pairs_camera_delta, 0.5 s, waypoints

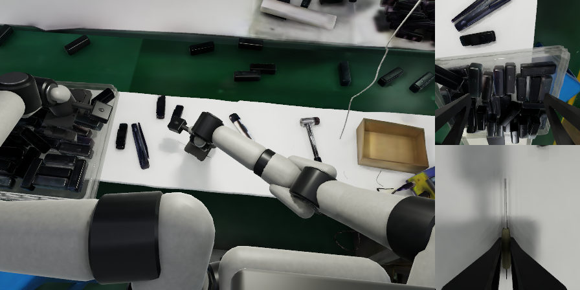R -63 16 956, -21 31 93, 49 -78 38, 10. L -362 -50 782, -5 44 90, -14 89 -44, 89. Camera 878, 0 -45 -90

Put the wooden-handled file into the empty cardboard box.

R: position x=+45 y=-34 z=-69 rotation rx=-0.6 ry=+0.1 rz=-0.3 grip=-10 | L: position x=+0 y=+1 z=+0 rotation rx=-0.1 ry=+0.1 rz=+0.0
